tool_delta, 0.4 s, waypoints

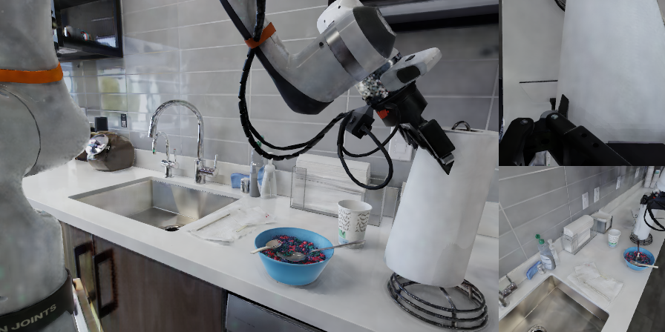R 357 101 513, 62 78 -9, 18 -2 98, 83. Camera 370, 1 21 98, 100 -3 0

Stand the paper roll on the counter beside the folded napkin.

R392501339502498499460
